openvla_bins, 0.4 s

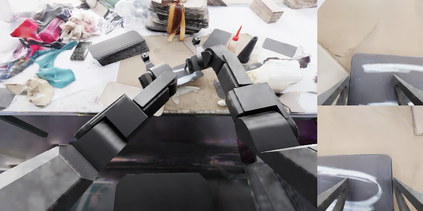R 165 -190 693, -28 2 96, 90 -33 27, 71. L -32 -110 651, -21 0 98, 87 -45 19, 70. Base. Camera 553, 0 -50 -86

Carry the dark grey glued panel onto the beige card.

128 128 128 128 128 128 180 129 128 128 128 128 128 178 119 141 126
